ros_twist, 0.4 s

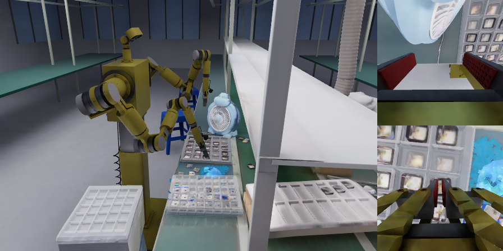R 438 -8 37, 37 8 -93, 15 -99 -2, 7. L 406 426 218, -2 0 -100, -1 -100 0, 83. Camera 492 -1495 761, -10 93 -34, 99 11 0

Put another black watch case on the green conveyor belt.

right_twist: {linear: {x: -0.001, y: 0.005, z: -0.002}, angular: {x: 0.01, y: -0.01, z: -0.01}}
right_gripper: {position: 0.028}
left_twist: {linear: {x: 0.000, y: 0.000, z: 0.000}, angular: {x: 0.00, y: 0.00, z: 0.00}}
left_gripper: {position: 0.083}
